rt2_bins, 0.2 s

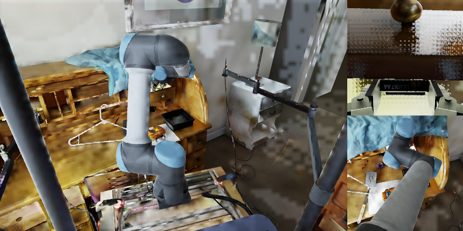R 699 -99 212, 35 12 -93, -32 95 0, 46. Camera -622 163 816, 83 -23 -51, -27 -96 0

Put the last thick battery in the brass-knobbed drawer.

0 128 128 128 128 128 128 88
